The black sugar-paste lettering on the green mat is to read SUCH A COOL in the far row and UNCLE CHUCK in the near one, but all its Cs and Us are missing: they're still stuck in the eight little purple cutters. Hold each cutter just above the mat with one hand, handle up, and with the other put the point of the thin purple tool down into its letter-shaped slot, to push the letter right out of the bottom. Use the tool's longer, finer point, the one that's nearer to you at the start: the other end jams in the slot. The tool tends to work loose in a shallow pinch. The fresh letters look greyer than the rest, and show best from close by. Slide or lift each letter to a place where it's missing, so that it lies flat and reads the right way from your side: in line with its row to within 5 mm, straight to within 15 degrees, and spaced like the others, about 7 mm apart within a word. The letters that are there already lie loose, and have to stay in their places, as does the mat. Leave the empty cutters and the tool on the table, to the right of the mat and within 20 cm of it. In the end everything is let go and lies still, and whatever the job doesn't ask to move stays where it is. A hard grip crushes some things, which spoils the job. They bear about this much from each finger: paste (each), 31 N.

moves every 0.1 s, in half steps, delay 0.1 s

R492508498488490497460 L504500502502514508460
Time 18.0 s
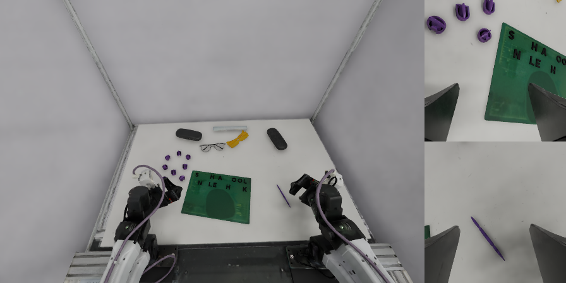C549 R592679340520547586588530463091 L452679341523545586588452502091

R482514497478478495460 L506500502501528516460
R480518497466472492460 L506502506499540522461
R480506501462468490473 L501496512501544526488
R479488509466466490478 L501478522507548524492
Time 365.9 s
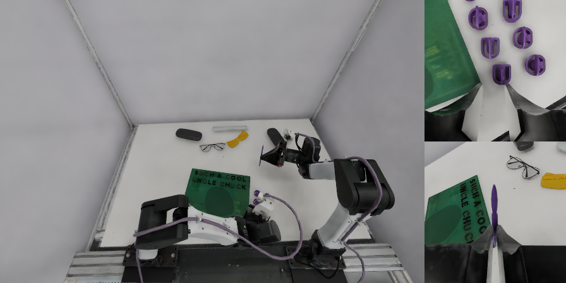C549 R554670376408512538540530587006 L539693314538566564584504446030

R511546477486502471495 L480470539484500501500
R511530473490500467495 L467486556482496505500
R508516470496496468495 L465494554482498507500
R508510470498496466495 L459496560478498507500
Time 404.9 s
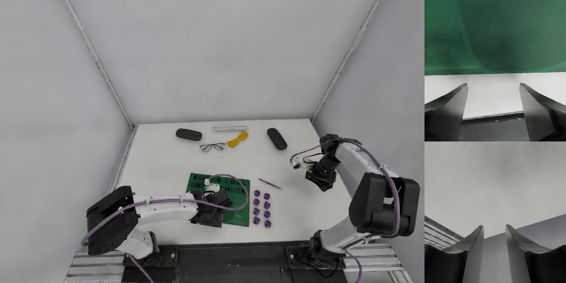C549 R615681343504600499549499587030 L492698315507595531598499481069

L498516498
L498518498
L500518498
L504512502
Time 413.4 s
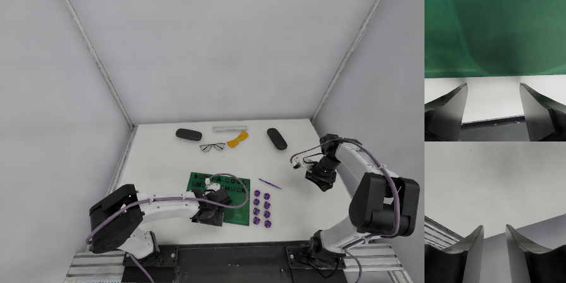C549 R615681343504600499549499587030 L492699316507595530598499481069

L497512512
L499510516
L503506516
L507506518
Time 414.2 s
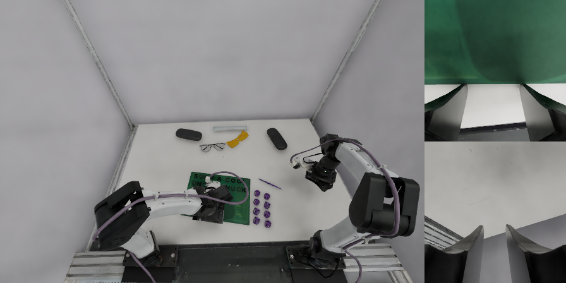C549 R615681343504600499549499587030 L492700319506595529598500483069

L509506519
L506500506
L502496494
L501478486
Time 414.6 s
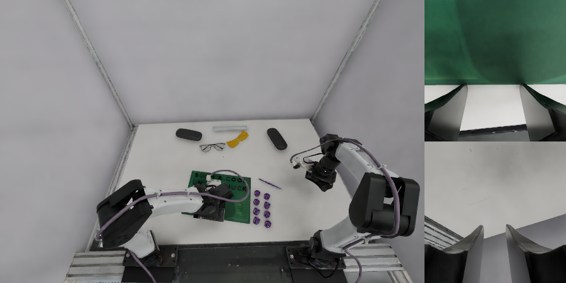C549 R615681343504600499549499587030 L493700321506595530598500483069

L499462482
L497444480514510497500
L501430480526516491500
L499426480536518492500
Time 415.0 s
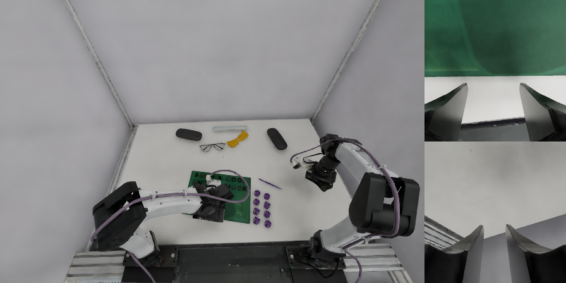C549 R615681343504600499549499587030 L493696319507595531598500480069

L491434481538518494500
L479452485540516500500
L473468489540516502500
L470490494530510506500
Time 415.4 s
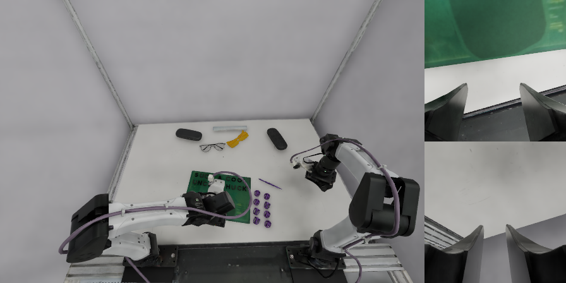C549 R615681343504600499549499587030 L496684316519586547595496469069

L472502501520504507500
L476510507512500509500
L478516503508500508500
L478516501504502506500
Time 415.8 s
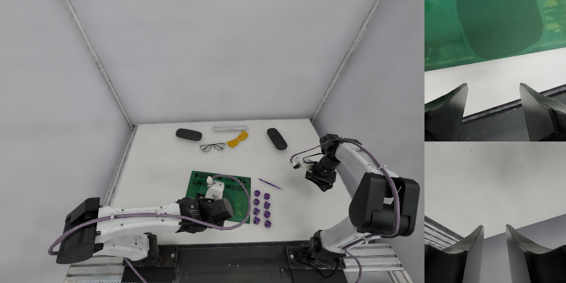C549 R615681343504600499549499587030 L495682315520582554594499467069

L480518499504502506500
L484514497
L496502500
L504496500
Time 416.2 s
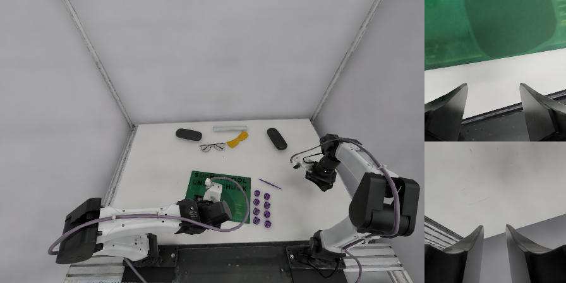C549 R615681343504600499549499587030 L492684315516582555594503467069

L506494502
L504498502
hold
hold
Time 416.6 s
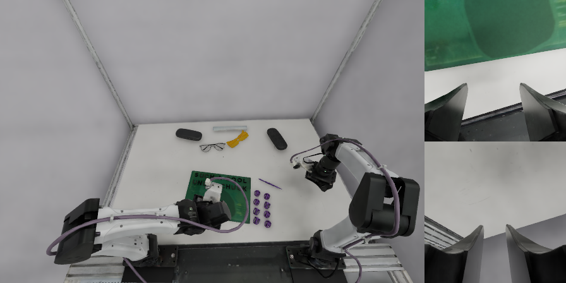C549 R615681343504600499549499587030 L492684315518581555594502466069

hold
hold
hold
hold
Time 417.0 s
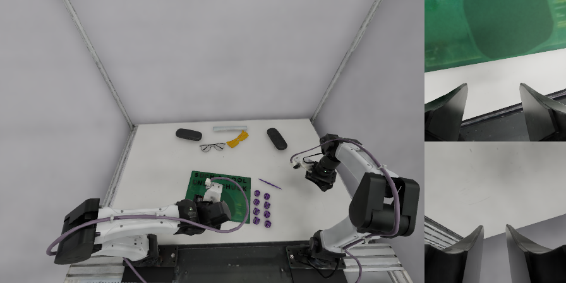C549 R615681343504600499549499587030 L492684315518581556594502466069

hold
hold
hold
hold
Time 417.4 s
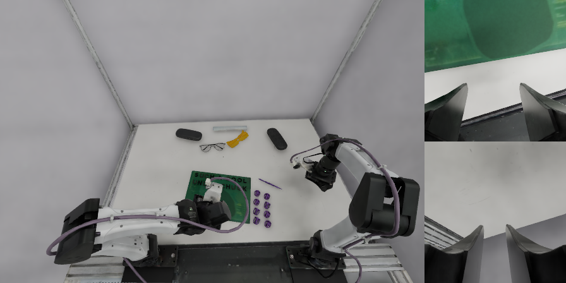C549 R615681343504600499549499587030 L492684315518581556594502466069

hold
hold
hold
hold
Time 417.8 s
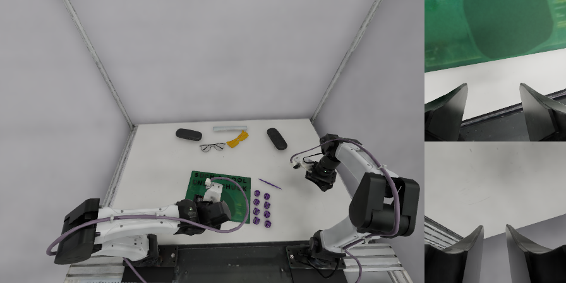C549 R615681343504600499549499587030 L492684315518581556594502466069

hold
hold
hold
hold
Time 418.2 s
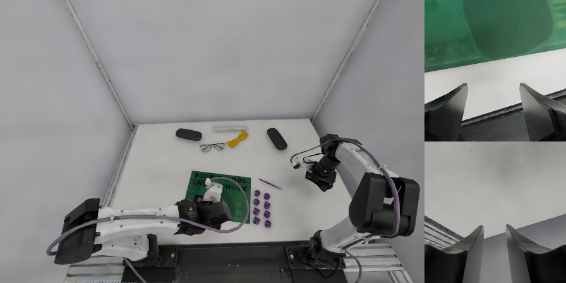C549 R615681343504600499549499587030 L492684315518581556594502466069

done
